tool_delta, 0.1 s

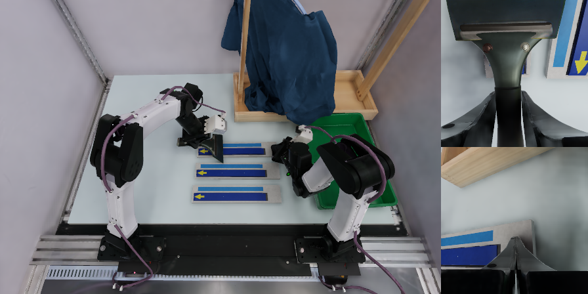R 189 830 495, -17 34 92, 88 48 -2, 0. L -102 793 492, 38 93 -1, 2 -2 -100, 28. Camera 858, -2 86 51, 100 2 0

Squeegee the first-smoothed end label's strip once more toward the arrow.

R493504499499497499500 L457516486494491500472
